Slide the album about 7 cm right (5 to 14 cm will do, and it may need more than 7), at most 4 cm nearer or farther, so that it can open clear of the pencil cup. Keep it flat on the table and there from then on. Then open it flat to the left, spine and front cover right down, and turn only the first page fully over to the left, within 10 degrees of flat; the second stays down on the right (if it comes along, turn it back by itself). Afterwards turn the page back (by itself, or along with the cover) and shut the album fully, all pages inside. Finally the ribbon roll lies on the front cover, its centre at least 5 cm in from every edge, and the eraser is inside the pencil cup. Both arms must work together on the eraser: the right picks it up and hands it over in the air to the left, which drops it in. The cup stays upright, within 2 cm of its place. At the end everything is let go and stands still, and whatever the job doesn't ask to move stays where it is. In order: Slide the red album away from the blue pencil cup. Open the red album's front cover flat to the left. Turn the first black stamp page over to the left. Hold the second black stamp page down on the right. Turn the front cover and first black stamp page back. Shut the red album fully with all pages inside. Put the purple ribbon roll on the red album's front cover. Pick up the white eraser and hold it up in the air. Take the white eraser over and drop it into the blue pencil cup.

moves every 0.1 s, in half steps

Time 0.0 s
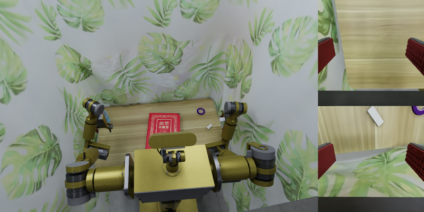C555 R609786411498596528495472596084e591766355 L393786394499600500600501508084e386757350

R493504498499502504493 L511506503500508500500
R487506500498502507493 L521510506501518498500
R485506500498502507494 L523510506501520498500
R487506500500504506500e514506498 L516510506502516499500
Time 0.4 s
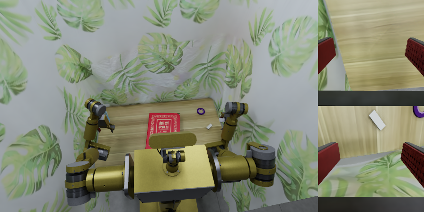C555 R606787411494596527499473596075e590766354 L397787395500600501600501496084e386757349

R489506499498504507495e520508496 L516510506502516499500e479498494
R491506498498502507494 L520510504501518498500e475496495
R487506500498502507495 L520512504501520498500
R489506499497502505500 L518510505502516499500
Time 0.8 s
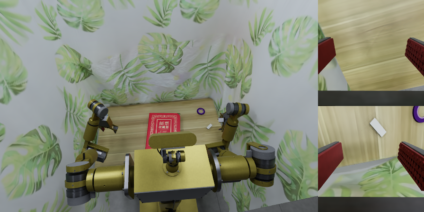C555 R604789410489596526502475597069e591767354 L403790397502600502598499482084e384757349

R487506500500504506494e515508493 L516510506502516499500
R485508498498504509494e520510492 L521510506501518498500
R489508497498502507495 L523510506499518498500
R489506499499502504500 L518510505500516500500e481494499
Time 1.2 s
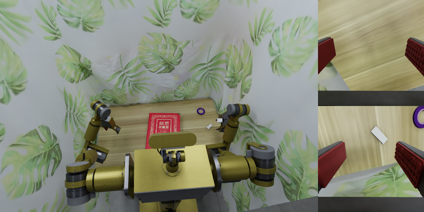C555 R600790410484595525506475597063e592768352 L407792398503600503595498470084e384757348

R489506499498502507495 L518510505502516499500e480494498
R487506498498504509494e517508495 L518512505501520498500
R485506498498504507500e522510491 L520512504501520498500
R493508498497502505500 L518510503502516499500
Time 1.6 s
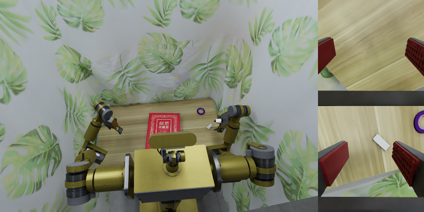C555 R597791409478594525510477597057e594770350 L412794400505600504589498455084e381756348

R489508499498502507494 L518510505501516498500
R487508498498504507494 L521510506501518498500
R487508498498504507500e517510488 L521510506500518500500
R487506500500502506500e528510489 L518510503500516500500
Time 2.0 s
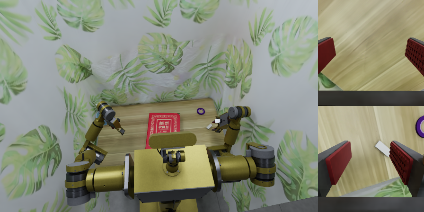C555 R593793409473593525515479597050e594771349 L417797401506600504582497443084e381756349

R493508498499502504494 L518510503501516498500
R487508498498502507494 L521512506501518498500
R485508498497504509495 L523512506501518498500
R489506499498504507500e524508491 L518508505501516498500
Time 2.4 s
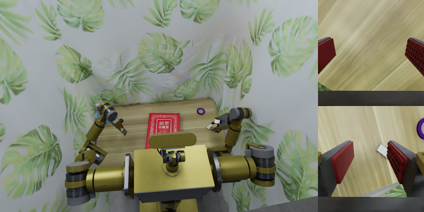C555 R591794408468592525519480596044e595772347 L422798402508600504574497432084e382756349

R487506498498502507494e531512486 L518508505501516498500
R491510497497502505494 L521512506502518499500
R487508498498502507500 L523512506500520500500
R489506497498502507500 L518508503499516498500
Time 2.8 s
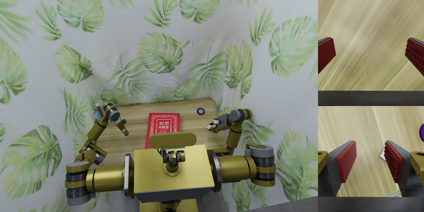C555 R588796408464590524521482596037e598774344 L426801403509600504563497423084e382756350

R489508497498504507494e523510485 L518508505501514498500e508504500
R485508498498504507494e528512481 L521512506501518498500e509504502
R489510497498502507500 L523512506501520498500
R489508497498502507500 L518510505502516499500
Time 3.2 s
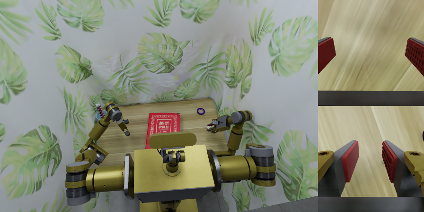C555 R585797407459588525525485596031e600776341 L430803404511599504552497415084e383756350

R489508497498502507494 L518510505501516498500
R487508498498502507494e518508484 L522510504501518498500
R485508498498504507500e523510480 L523510506501518498500
R491508497498502507500 L518510505499516498500
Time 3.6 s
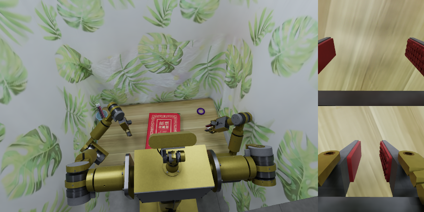C555 R581798407454585525528487595024e602777337 L435806406513599503540498408084e384755351

R489508497498502507494 L518510505500516500500
R487510498498504507494 L521510506502518499500
R486510496498502507500e519508480 L523510506501518498500
R486508496498502507500e526508482 L518510505501516498500
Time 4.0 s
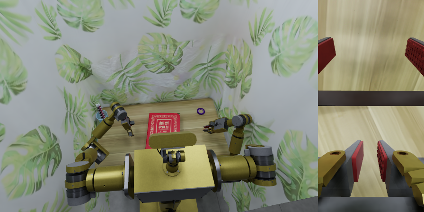C555 R578800407450583525531490594018e602778334 L440808407514599502527498404084e385754353

R493510496497502505494 L518510505501516498500
R487508498498502507494 L522510504501518498500
R484508496498504509500 L523510506501518498500
R486508496498502507500e519506480 L518510505499516498500
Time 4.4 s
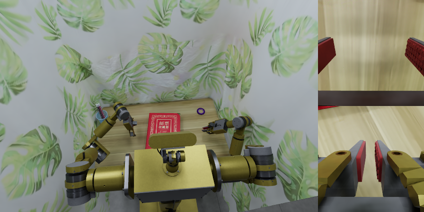C555 R575801406446580526534492594012e603779330 L444810408516599501513499401084e387753354

R486508496498502507500e528506481 L518510505500516500500
R489510497498504507500 L520512504502518499500
R486510496496502507500 L520512504501518498500
R488508495498502507500 L516510504501516498500
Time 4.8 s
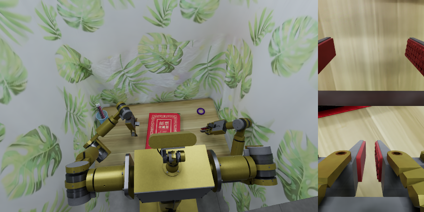C555 R573802406442577527537496593012e605780326 L449813409517599500499500400084e389752356

R491506498499502504488e522504483 L513510500499508498500
R493506498497500503488e530502489 L510512499
R498506499498500501495 L511512501
R496504499 L510512499
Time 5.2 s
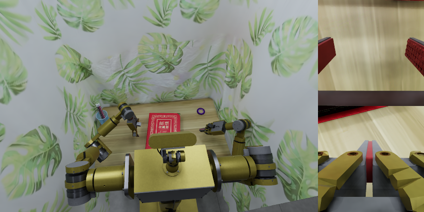C555 R571803405440575527538497593000e607781324 L452815410517599499496500400084e390753356

R495504497499500502500 L508510500
R496504499e520502492 L508510500
R498504499e526502490 L506508500
R501506498498500501500 L506508498
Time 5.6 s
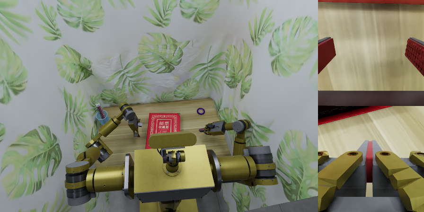C555 R570803405439575527538498592000e609781322 L453817410517599499496500400084e391753356

R498504499 L504508499
R498502499 L504506501500502500500
R498502499501500502500 L504504501
R498504499e518500490 L504504499
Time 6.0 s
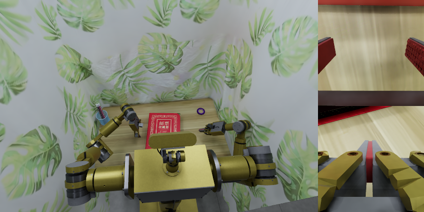C555 R570804405438574528539498592000e610781321 L455818410517599499495500400084e392753356

R498504499e522500496 L504504499
R502504499 L502504501
R499504498 L502504499
R498504499498500501500 L502504499
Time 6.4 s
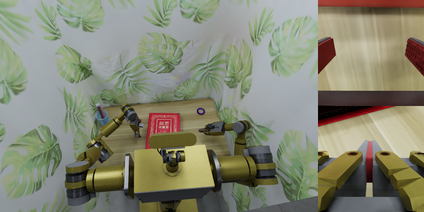C555 R570804405438574527539498592000e612781320 L455819410517599499495500400084e393753356

L502504499
L502504499
R498502499 L502504499
R498502499499500502500e513500494 L502504499
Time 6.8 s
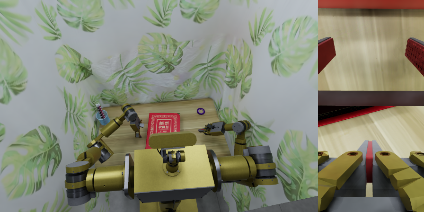C555 R569804405438573527539499592000e612781320 L456819410517599499495500400084e393754356

Re515500495 L502504499
L502504499
R498500499 L502504499
R496500499 L502504499
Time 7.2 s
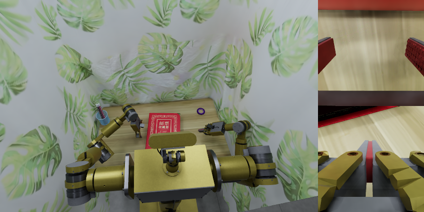C555 R569804405437573527539499592000e613781320 L457820410517599499495500400084e394754356

hold
hold
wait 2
R500504500 L511500501
R500506500 L523500499
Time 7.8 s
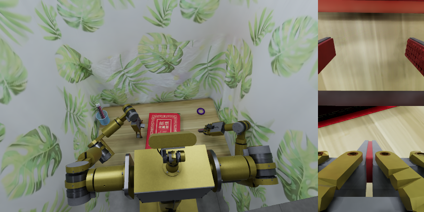C555 R569804405437573527539500592000e613781320 L458821409517599499495500400084e395754356

R500508500 L529498498
R500508500 L527500498
R500508500 L527500500
R500508500 L527500500
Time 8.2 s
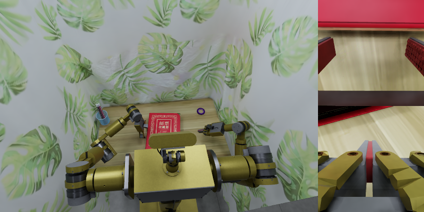C555 R569806405437573527539500592000e614782319 L464821409517599499495500400084e399754357

R499508498 L530498501e531506499
R500508500 L525500501e529506498
R500508500 L527500500
R500508500 L527500500
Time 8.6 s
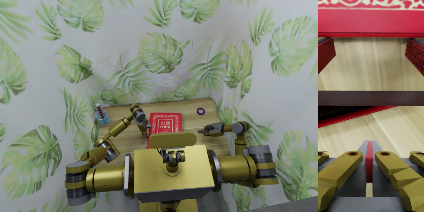C555 R569808405437573527539500592000e614782318 L470821410517599499495500400084e405754358

R502508499e509500489 L528498502
R501508498e509500489 L523498501
R499508498 L523500501
R500508500 L526500503
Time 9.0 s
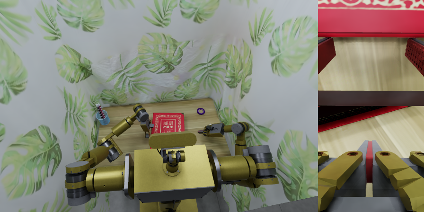C555 R569809405437573527539500592000e615782316 L475821410517599499495500400084e409753358

R500508500 L526500503
R500508500 L523500501
R500508500 L521500502
R499506498500502500500 L521498502
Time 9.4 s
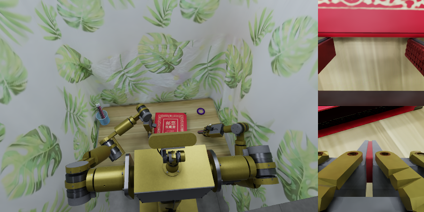C555 R569811405437573527539500592000e615782316 L480821410517599499495500400084e413752359

R499504498 L517498501
R500506500 L515500502
R500506500 L515500502
R500504500 L515498500
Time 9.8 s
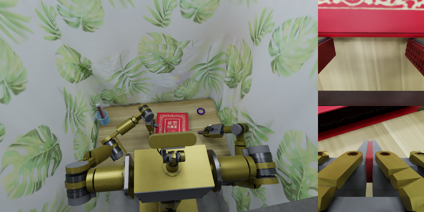C555 R569812405438573527540499592000e615782315 L483821411517599499495500400084e415751360

L511498501
R500502500 L509500502
R500504500 L508500500
L510500499
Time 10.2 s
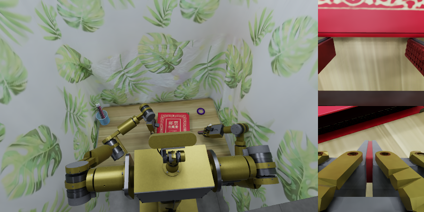C555 R569813405438573527540500592000e615782314 L485821411517599499495500400084e417750360

R500502500 L509500502
R500502500 L509500502
R500504500e511500495 L506500500
Re511500497 L506498500
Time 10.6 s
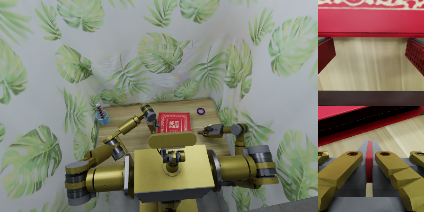C555 R569813405438573528540499592000e615782314 L487821411517599499495500400084e419750360

L506500500
R499502498 L506500500
L504498501
R500502500 L504500501e495494506
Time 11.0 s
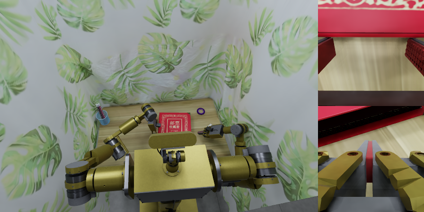C555 R569813405438573527540500592000e616782314 L488821411517599499495500400084e419749361

L506500500
R500502500 L504500501
L504500501
R500502500 L504500501
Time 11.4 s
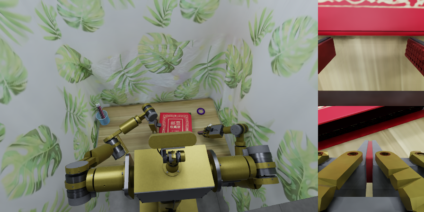C555 R569813405438573528540500592000e616782314 L489821411517599499495500400084e419748361

R500504500 L504500501
L504498501
hold
hold
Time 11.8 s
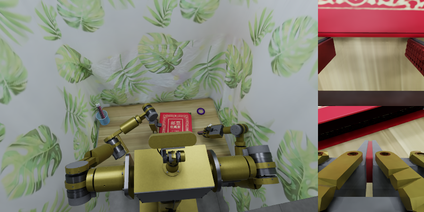C555 R569814405438573527540500592000e615782313 L489821411517599499495500400084e420748362

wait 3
R489504499 L498496501
R477506499 L494492500
R474506497 L492488500
R474506497 L492488500
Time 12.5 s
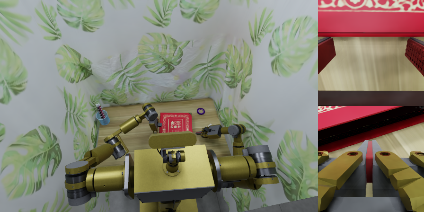C555 R565815405438573528540499592000e613782313 L490819411517598499495500400084e420748362

R472506498500498500500 L492488500
R472506498 L490490501
R474508497 L490490501
R472506498498498501500e503500497 L492490500
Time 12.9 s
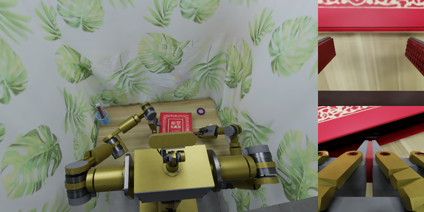C555 R559816404437573527539500592000e611782312 L488816411518598499494500400084e418747362

R472506498e508500500 L492490502
R483476499500496500500 L481460508500502500490
R487442500 L469432514500502500490
R484434503502496501500 L468424520502500499485
